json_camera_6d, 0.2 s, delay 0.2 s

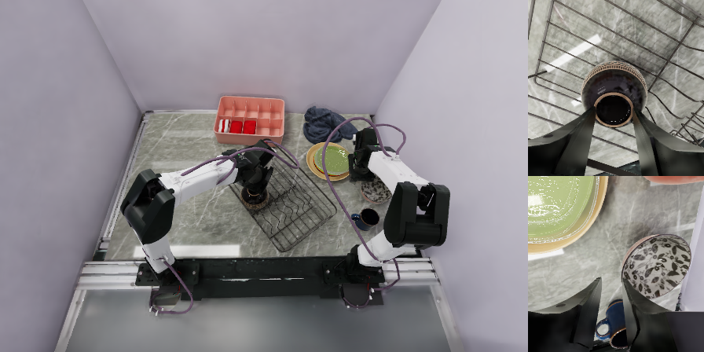R 360 14 899, 24 17 96, 97 -4 -23, 29. L -33 38 857, 18 14 97, 89 40 -22, 51. Camera 857, 2 -51 -86
{"right": {"position": [0.360, 0.014, 0.899], "rotation": [0.003, -0.985, 0.170, 0.972, -0.038, -0.233], "gripper": 0.029}, "left": {"position": [-0.033, 0.038, 0.857], "rotation": [0.418, -0.907, 0.050, 0.891, 0.398, -0.220], "gripper": 0.051}}

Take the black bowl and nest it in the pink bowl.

{"right": {"position": [0.291, -0.009, 0.837], "rotation": [0.135, -0.978, 0.158, 0.985, 0.149, 0.082], "gripper": 0.030}, "left": {"position": [-0.033, 0.004, 0.798], "rotation": [0.343, -0.936, 0.074, 0.903, 0.307, -0.301], "gripper": 0.010}}
